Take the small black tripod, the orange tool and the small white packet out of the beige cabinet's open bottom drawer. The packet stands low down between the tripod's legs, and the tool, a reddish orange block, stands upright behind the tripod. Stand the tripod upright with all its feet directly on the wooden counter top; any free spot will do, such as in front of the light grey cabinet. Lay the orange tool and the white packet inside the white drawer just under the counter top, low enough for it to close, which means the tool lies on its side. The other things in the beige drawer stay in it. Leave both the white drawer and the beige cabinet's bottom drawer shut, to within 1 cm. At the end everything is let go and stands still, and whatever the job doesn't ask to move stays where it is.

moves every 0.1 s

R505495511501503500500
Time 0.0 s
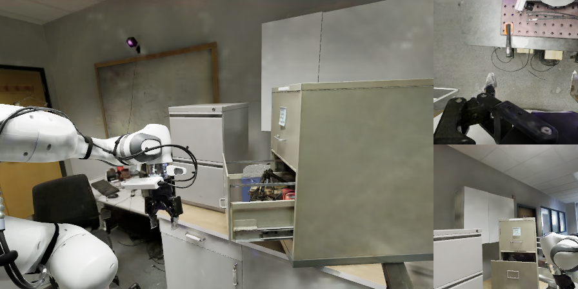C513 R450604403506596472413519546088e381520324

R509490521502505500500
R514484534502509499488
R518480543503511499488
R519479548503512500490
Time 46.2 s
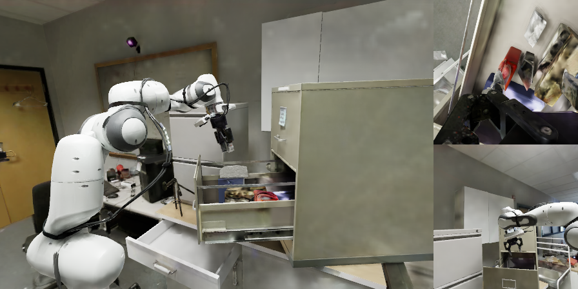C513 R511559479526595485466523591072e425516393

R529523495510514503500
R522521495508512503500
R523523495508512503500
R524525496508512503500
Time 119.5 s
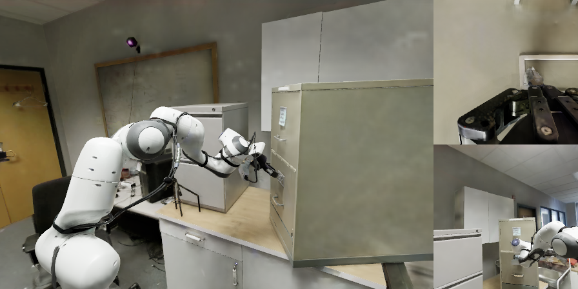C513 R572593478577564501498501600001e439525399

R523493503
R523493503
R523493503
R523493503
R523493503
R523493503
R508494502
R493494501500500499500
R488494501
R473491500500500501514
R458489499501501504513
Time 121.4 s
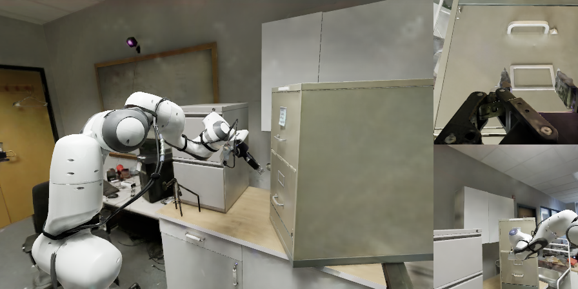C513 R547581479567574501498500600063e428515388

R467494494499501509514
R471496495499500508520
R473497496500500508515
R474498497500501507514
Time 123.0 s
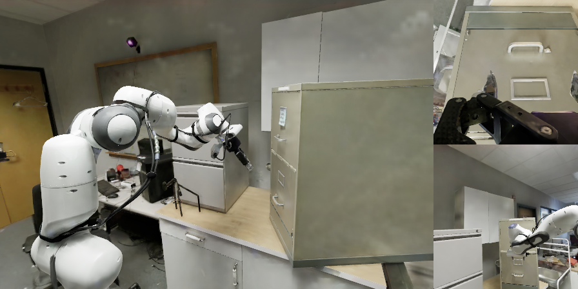C513 R535578478558581501498501600088e424512383

R496500498
R499501498
hold
hold
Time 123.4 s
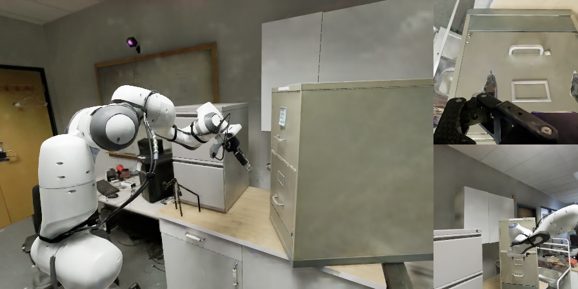C513 R534578478557582501498501600088e424512382

hold
R502500501
R502499501
R502499501
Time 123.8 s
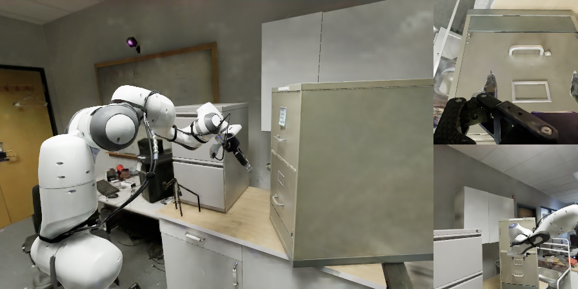C513 R534578477557582501498501600088e424512382

R502499501
R502499501
R502499501
R502499501
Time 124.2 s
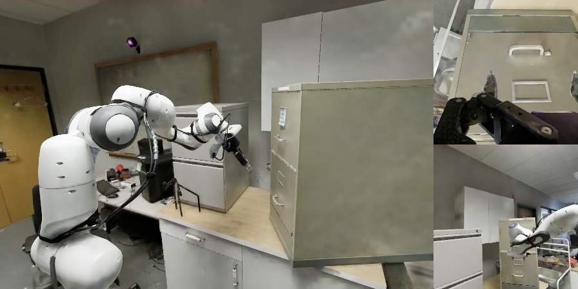C513 R534578477557582501498501600088e424512382

R502499501
R502499501
R502499501
R502499501
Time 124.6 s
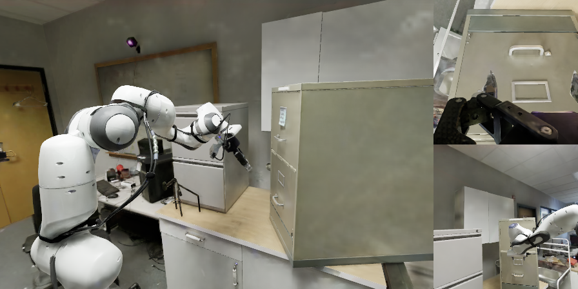C513 R534578477557582501498501600088e424512382

R502499501
R502499501
R502500501
done
